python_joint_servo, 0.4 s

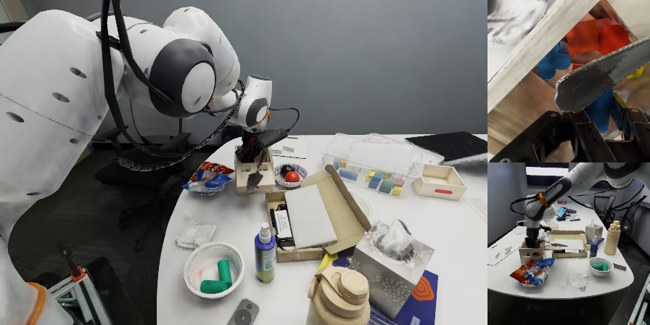R joints 2 49 19 -84 -6 132 -74, 680 240 87, -4 16 -99, -100 -3 3, 31. Camera 134 -337 602, 57 63 -54, 72 -69 -5
arm.servo_j([0.036, 0.847, 0.326, -1.473, -0.100, 2.310, -1.288])
arm.gripper.move(0.031)

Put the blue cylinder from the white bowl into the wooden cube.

arm.servo_j([0.045, 0.878, 0.307, -1.453, -0.116, 2.343, -1.288])
arm.gripper.move(0.000)
